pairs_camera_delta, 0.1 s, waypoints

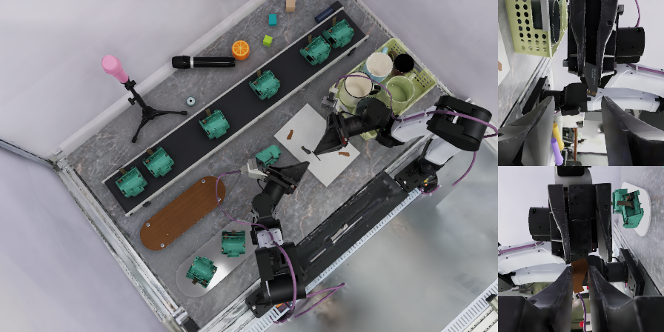R 198 -50 1269, -96 28 -1, 4 21 98, 13. L 154 -1 1269, 50 -83 24, 4 -25 -97, 38. Camera 1402, 0 -19 -98

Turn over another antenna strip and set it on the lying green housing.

R: position x=-1 y=+1 z=+0 rotation rx=-0.1 ry=-0.7 rz=+0.6 grip=-1 | L: position x=+7 y=-5 z=-12 rotation rx=+2.3 ry=+2.4 rz=+0.7 grip=-1
